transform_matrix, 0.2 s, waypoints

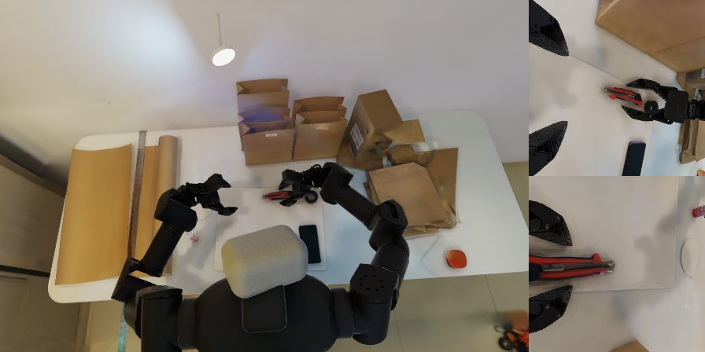R 471 -89 18, 1 58 -82, 100 0 1, 60. L 444 102 114, 17 -64 -74, -97 -26 0, 92. Camera 19 -11 1317, 39 -1 -92, -6 -100 -2
right matrix: -0.004 1.000 0.007 0.471 0.818 0.000 0.576 -0.089 0.576 0.008 -0.818 0.018; gripper: 0.060
left matrix: 0.191 -0.966 0.175 0.444 -0.720 -0.259 -0.644 0.102 0.668 -0.002 -0.744 0.114; gripper: 0.092

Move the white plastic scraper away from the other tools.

right matrix: -0.006 1.000 -0.003 0.469 0.819 0.007 0.574 -0.089 0.574 0.002 -0.819 0.017; gripper: 0.062
left matrix: 0.193 -0.965 0.177 0.444 -0.718 -0.262 -0.645 0.102 0.669 -0.002 -0.743 0.114
